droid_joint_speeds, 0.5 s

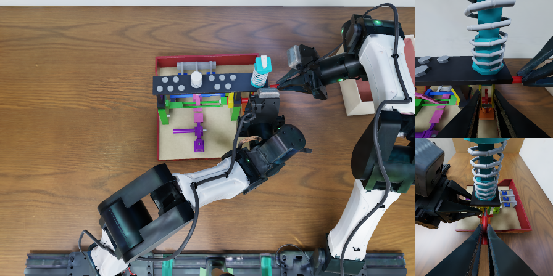R joints -5 124 108 -85 -56 -103, 398 -149 183, -3 83 -55, 100 4 1, 9. L joints -60 114 67 19 -58 -24, 377 -91 159, 97 4 -24, 4 -100 0, 22. Camera 24 27 900, 32 0 -95, 0 -100 0

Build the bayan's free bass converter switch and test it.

[0.03, 0.00, -0.01, 0.02, -0.02, 0.02, 0.96, 0.00, 0.00, 0.00, 0.00, 0.00, 0.00, 1.00]
